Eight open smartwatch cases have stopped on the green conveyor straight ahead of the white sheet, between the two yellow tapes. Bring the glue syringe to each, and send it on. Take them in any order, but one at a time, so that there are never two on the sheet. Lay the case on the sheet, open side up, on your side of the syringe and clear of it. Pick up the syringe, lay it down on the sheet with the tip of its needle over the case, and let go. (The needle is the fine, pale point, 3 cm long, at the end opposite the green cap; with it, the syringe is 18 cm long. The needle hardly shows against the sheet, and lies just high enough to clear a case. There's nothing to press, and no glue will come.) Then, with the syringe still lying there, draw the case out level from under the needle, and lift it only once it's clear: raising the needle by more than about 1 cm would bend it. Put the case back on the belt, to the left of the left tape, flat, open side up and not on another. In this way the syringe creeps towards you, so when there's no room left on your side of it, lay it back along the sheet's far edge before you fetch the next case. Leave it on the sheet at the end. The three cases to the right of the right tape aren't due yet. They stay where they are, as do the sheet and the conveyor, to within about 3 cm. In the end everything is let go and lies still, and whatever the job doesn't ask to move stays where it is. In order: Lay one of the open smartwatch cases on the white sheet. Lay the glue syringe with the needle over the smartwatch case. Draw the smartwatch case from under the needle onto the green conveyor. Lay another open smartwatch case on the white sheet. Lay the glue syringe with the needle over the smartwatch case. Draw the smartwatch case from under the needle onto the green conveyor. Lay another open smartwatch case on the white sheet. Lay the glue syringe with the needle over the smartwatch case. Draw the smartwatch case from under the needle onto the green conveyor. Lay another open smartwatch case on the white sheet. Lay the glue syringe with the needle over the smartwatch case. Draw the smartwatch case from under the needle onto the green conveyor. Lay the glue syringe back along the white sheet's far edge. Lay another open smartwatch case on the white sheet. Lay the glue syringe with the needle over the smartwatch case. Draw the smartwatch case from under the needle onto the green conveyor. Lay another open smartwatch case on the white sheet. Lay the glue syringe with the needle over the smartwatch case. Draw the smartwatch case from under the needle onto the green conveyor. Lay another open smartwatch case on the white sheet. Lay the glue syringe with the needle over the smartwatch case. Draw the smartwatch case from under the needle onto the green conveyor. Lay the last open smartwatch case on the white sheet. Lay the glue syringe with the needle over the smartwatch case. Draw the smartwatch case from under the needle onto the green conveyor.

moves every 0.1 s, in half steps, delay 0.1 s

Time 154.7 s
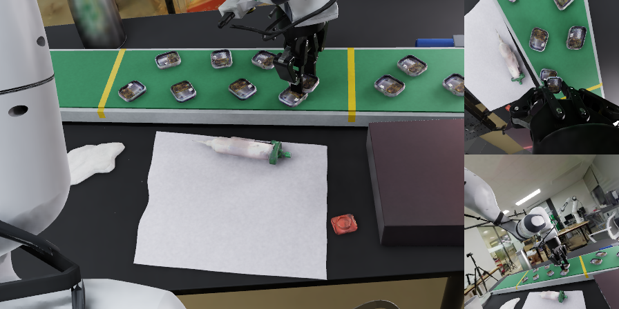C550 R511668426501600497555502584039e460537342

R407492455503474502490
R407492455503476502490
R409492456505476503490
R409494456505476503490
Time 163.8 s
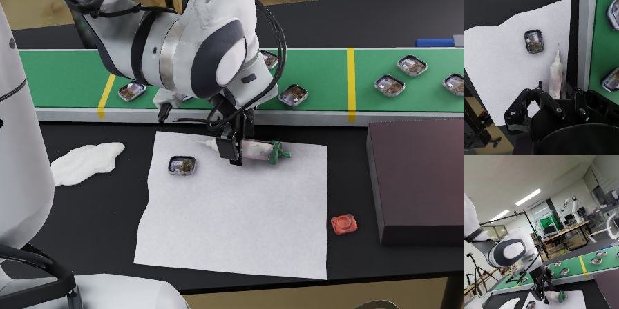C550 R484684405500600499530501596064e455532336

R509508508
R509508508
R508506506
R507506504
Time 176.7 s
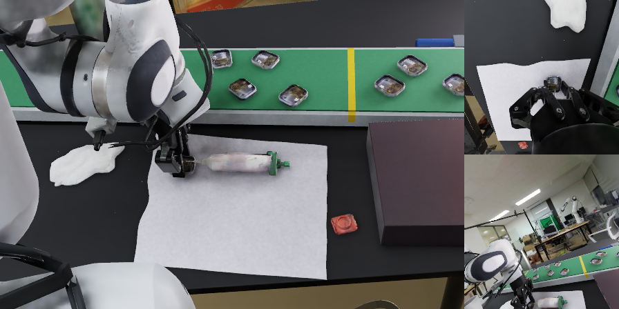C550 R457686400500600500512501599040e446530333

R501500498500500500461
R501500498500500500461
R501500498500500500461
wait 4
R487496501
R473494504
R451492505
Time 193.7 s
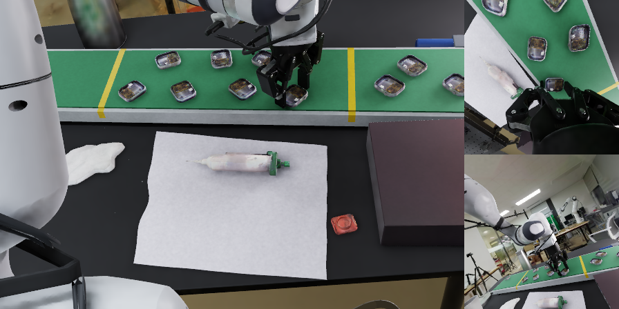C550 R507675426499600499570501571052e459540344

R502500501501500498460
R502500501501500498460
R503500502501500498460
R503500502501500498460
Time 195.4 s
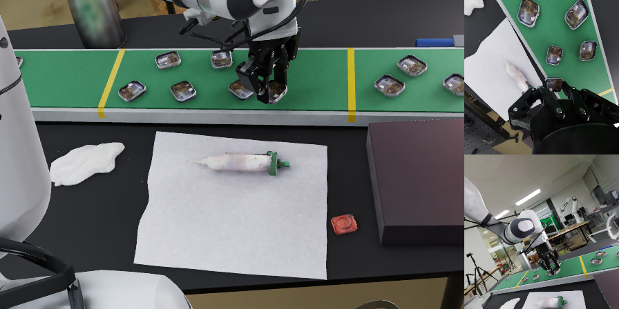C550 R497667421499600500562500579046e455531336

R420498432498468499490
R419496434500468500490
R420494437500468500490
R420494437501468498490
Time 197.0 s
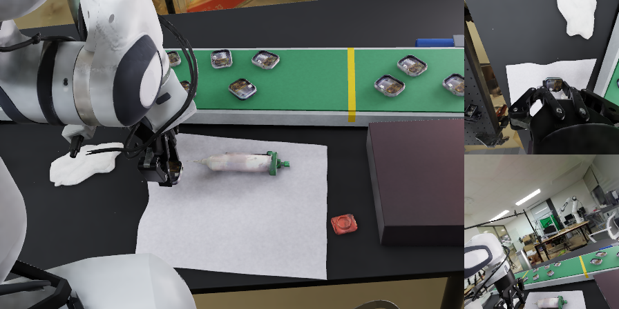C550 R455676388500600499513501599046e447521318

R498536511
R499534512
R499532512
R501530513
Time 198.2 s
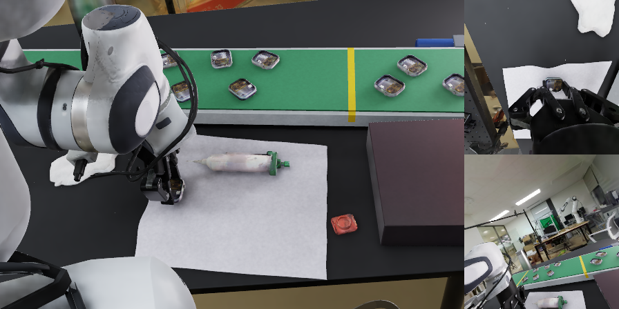C550 R454685386501600499513500599046e445525326

R500508522
R499508519
R501508513
R499506504
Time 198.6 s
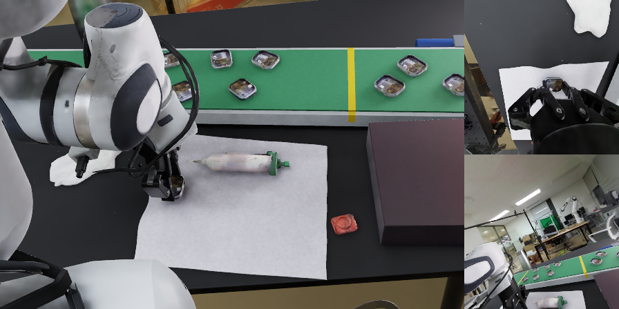C550 R454685388501600500513500599046e445525327

hold
hold
R498496496
R498496496
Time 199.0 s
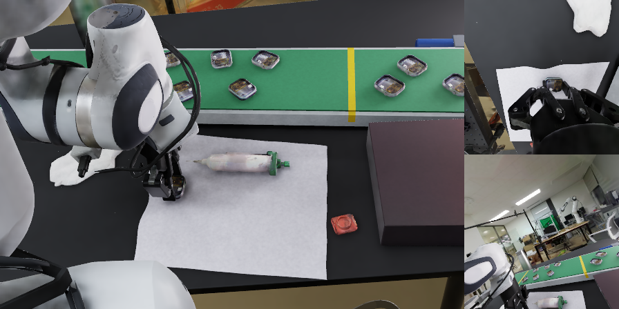C550 R454686389501600500512500599046e445526329

R498496496
R498496496
R498496496
R498496496
R498496496
R498496496
R498496496
R498496496
R498496496
R499496497
R499498497
R499498497
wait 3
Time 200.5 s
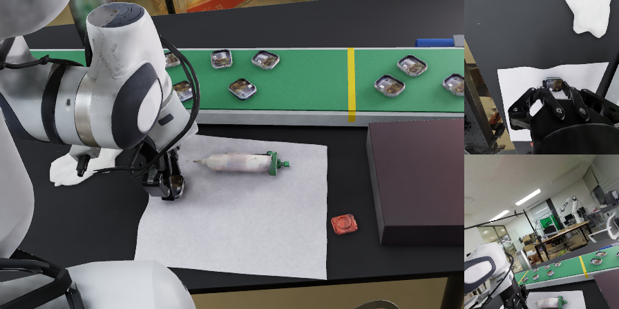C550 R454686389500600499512500599046e445526328

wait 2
R500500500500500500515
R500500500500500500515
R500500500500500500515
R500500500500500500510
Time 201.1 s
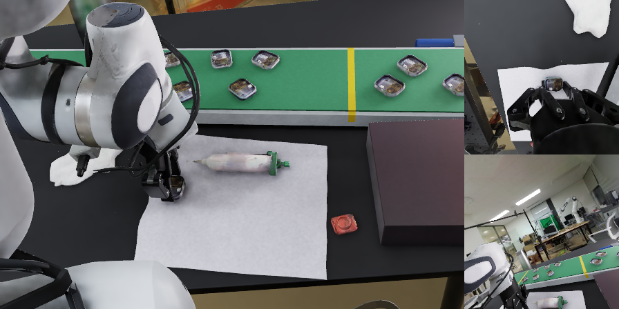C550 R454686389500600499512501599055e445526328

hold
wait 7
R500484500
R500468500
R515446503
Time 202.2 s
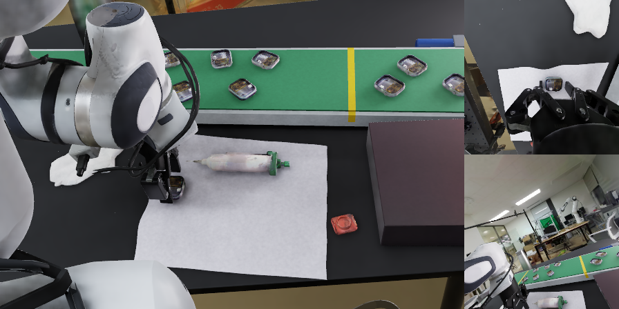C550 R454685389500600499512501599061e445525327

R529430507
R556442513
R577458518
R592480521501500498505
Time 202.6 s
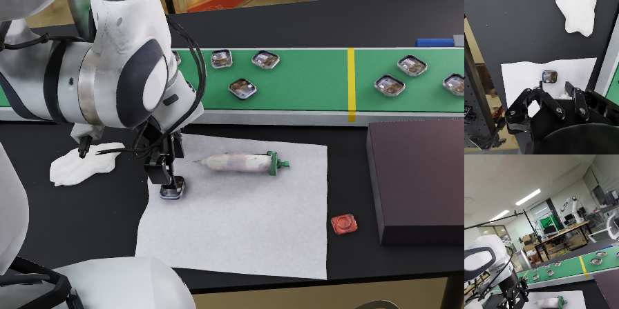C550 R458677391499600500513500599061e447522321

R601496525499500497505
R604502531498500499506
R603506537
R577512532
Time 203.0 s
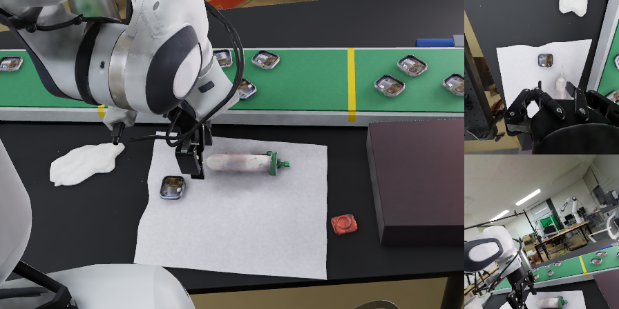C550 R470674392499600501514500599067e451521320

R565526532
R555538530
R550544526
R543542526
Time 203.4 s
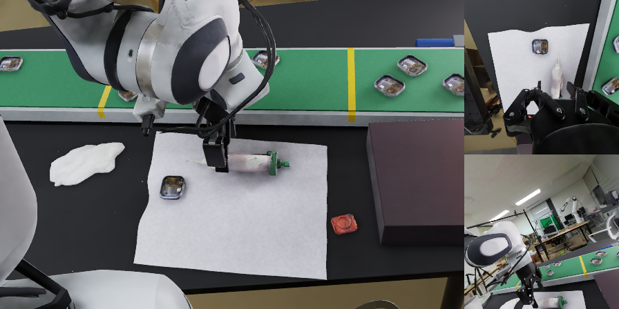C550 R479674395499600500514500599068e453523323

R530544523
R520542521
R514542519
R514540519
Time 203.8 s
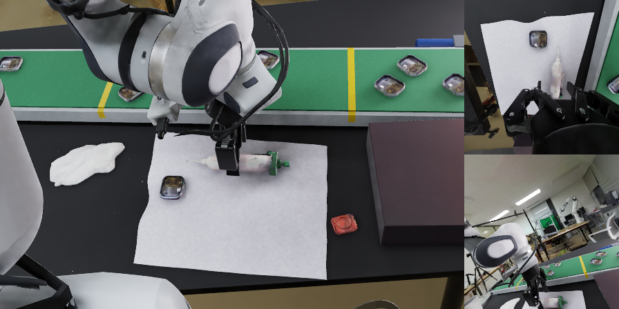C550 R482678395498600499514501599068e454525327

R515540520
R515540520
R517540521
R515534520503500495500
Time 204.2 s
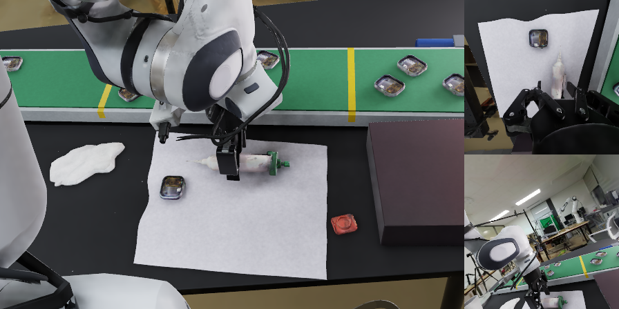C550 R482681395498600498514503599068e455527329

R514528522503500495500
R514524522503500495500
R514520522505500496500
R513518521505500496500
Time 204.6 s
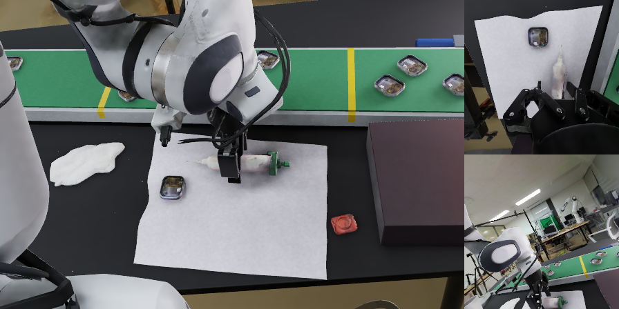C550 R482683395498600497514503599068e455528331

R513518521505500496500
R512518515
R509514511
R506510506
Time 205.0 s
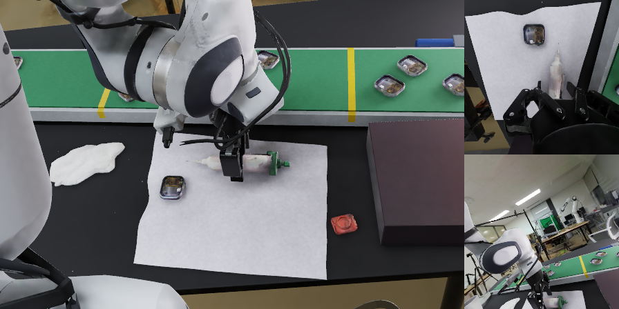C550 R483684397499600499514501599068e455529333

R502502504
hold
R498494499
R498494496
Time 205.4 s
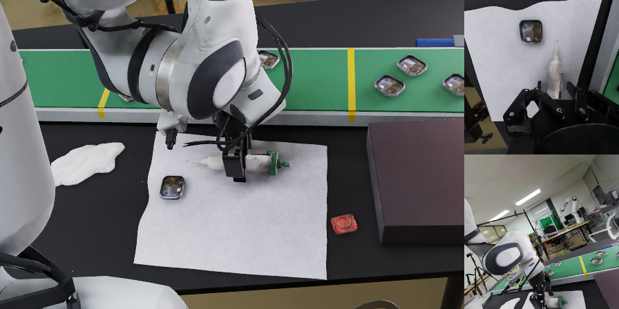C550 R484686398500600500514500599068e456530334

R498496496
R498496496
R498496496
R498496496
R498496496
R498496496
R498496496
R498496496
R498496496
R499498494
R498498496
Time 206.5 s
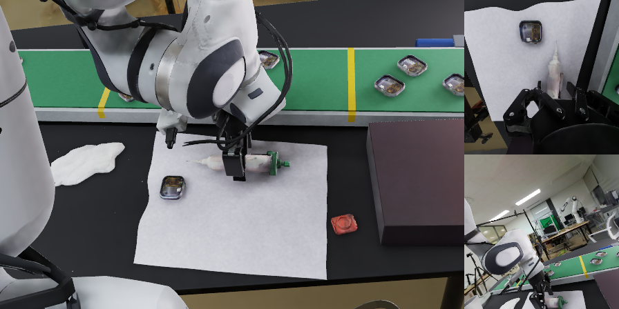C550 R484685398500600500514500599068e456530334

hold
hold
hold
hold
R500502500498500499460
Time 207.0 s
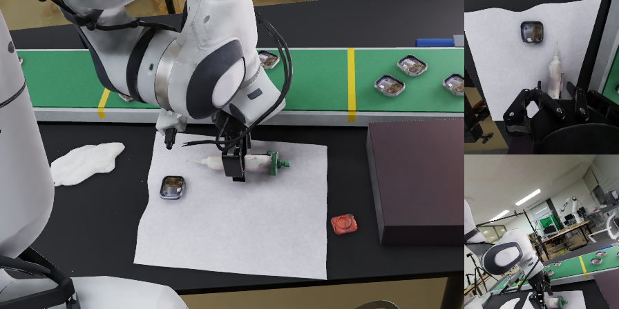C550 R484685398500600500514500599068e456529333

R500502500498500499460
R500502500498500499460
R500502500498500499460
R500502500498500499460
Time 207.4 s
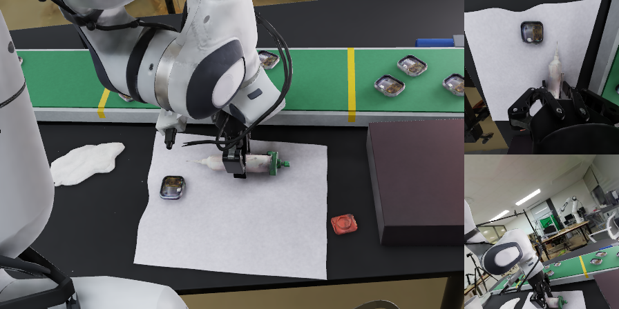C550 R484685398500600500514500599043e456529333

R500502500498500499462
R503500499498500499470
R503502499498500499474
R503502499498500499474
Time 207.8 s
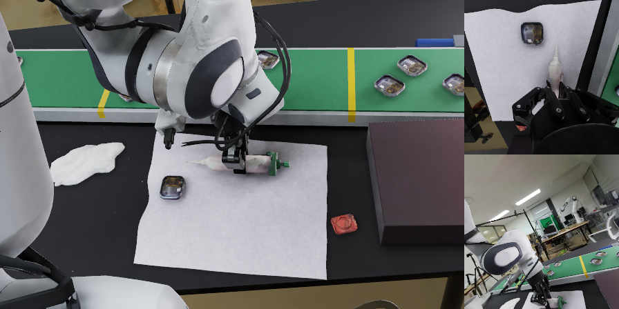C550 R484685398500600500514500599027e455529333

R503502499500500500474
hold
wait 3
R501482498
R502462497
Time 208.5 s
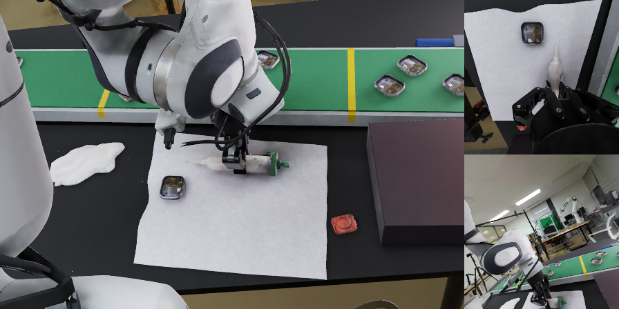C550 R484685398500600500514500599027e455529333

R494452477
R482444459
R476454460
R470472451501498503490
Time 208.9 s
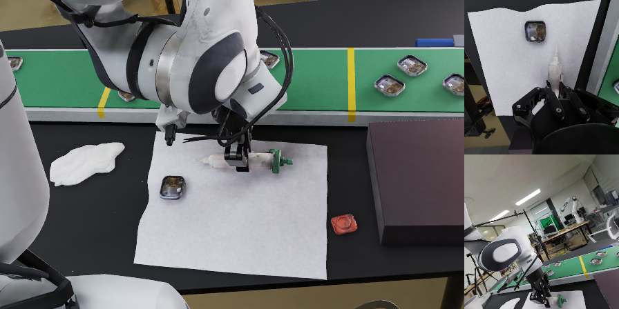C550 R485681396501600499513501599027e455527330

R472488452
R475500454
R480502465
R486506481
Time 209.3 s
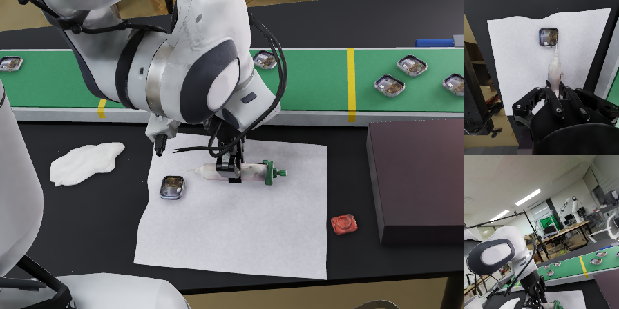C550 R482681389499600497513503599027e455524326

R489506495506498499490
R490510501508498498490
R492512504508498498490
R494518506507498500490
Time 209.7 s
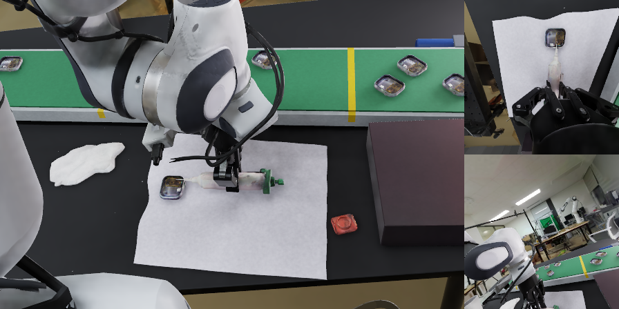C550 R481682386500600496513504599027e454524326

R497522505
R500520507
R503514509506500499490
R502508511506500499490
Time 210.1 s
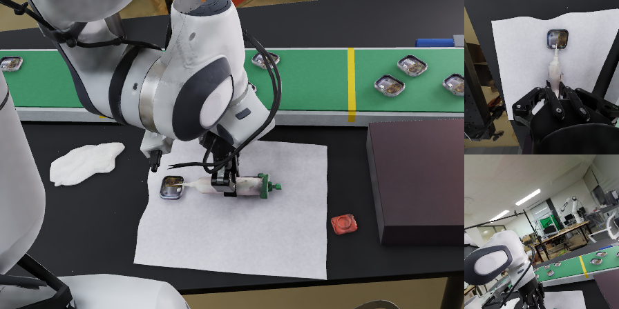C550 R480684385500600496512504599027e454525327

R501504513507500500490
R502502516507500500490
R502502516507500500490
R502502511
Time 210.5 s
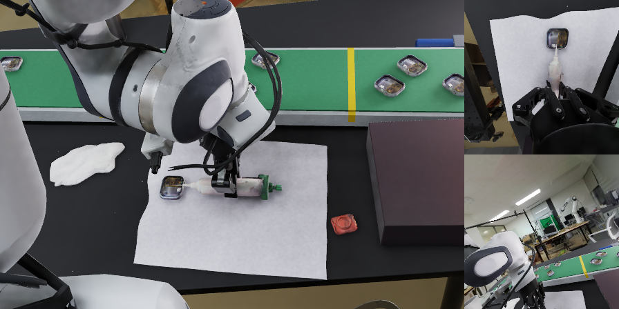C550 R480685386500600497513503599027e455526328

R501502506
R501502503
hold
hold
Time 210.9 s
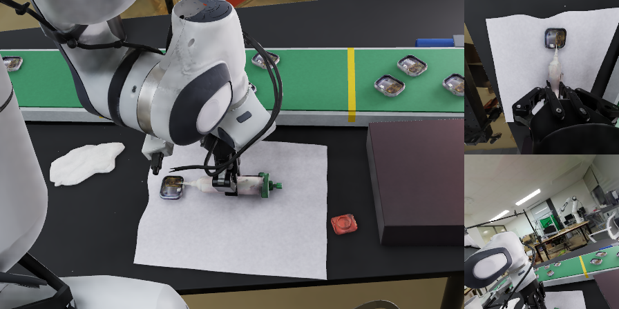C550 R480685387500600499513501599027e455526328

hold
hold
R500500500500500500534
R500500500500500500534
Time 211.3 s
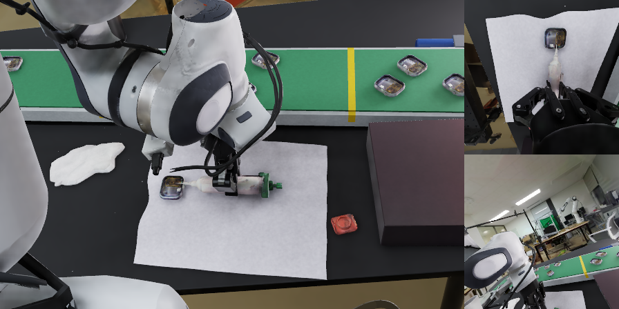C550 R480685387500600499512501599027e455526328

R500500500500500500534
R500500500500500500526
R500500500500500500518
R500500500500500500509
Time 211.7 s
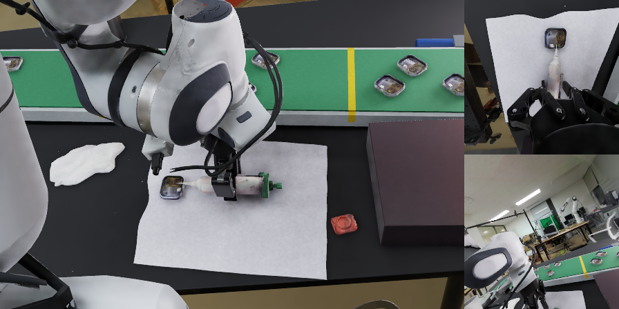C550 R480685387500600499512501599055e455526328

hold
hold
hold
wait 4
R477496502500500500513
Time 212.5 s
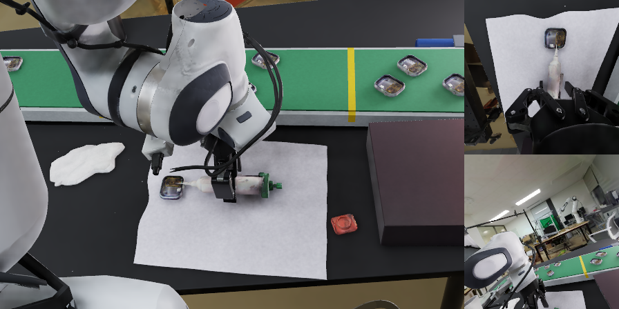C550 R480685387500600499512501599060e455526329

R453494505500500500513
R428492507500500500526
R409492506500502500517
R426492503498504499515
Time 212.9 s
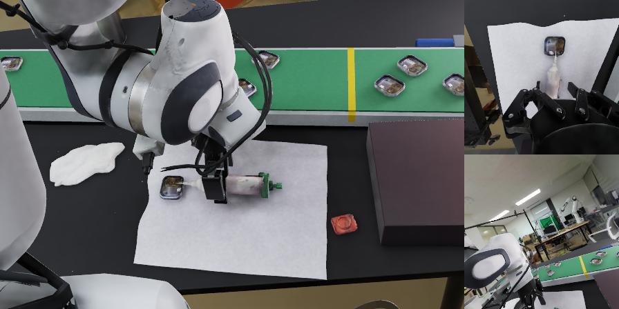C550 R475685388499600499511501599076e453526329

R431494499499504497508
R443494495
R448496494
R460496492
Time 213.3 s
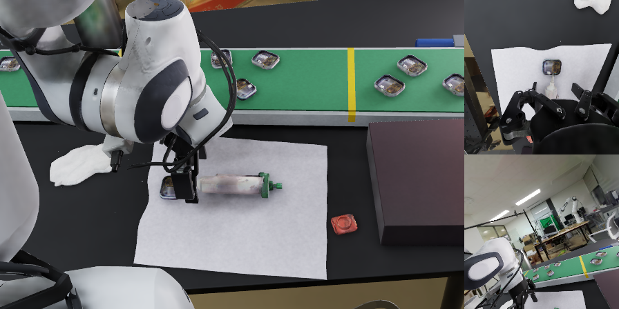C550 R463685390499600499510501599088e448526329

R465498491
R471500490
R475502491
R475502491
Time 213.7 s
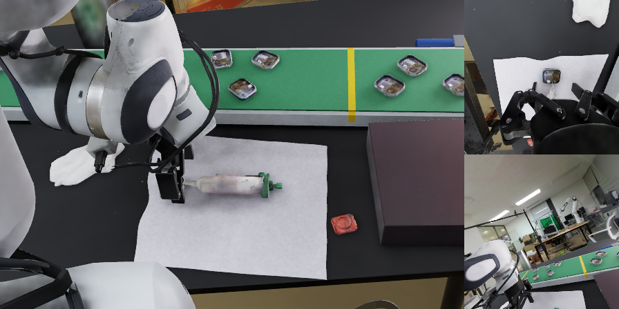C550 R459685390499600499510501599088e446526329

R477504492
R477504492
R477506492
R481504492
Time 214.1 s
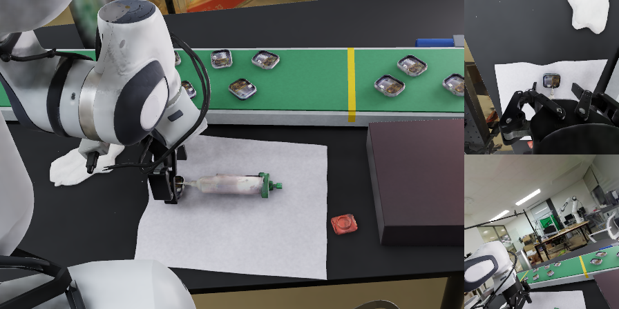C550 R456686390499600499510501599088e445526329

R488504492
R493502493
R496502492
R496500492
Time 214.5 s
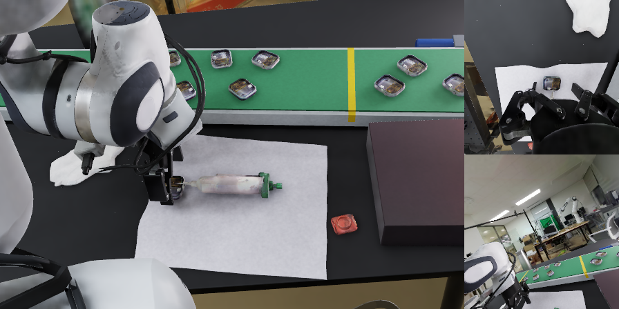C550 R455686390499600499510501599088e445526329

R496500492
R496500492
R500500493
R503500495
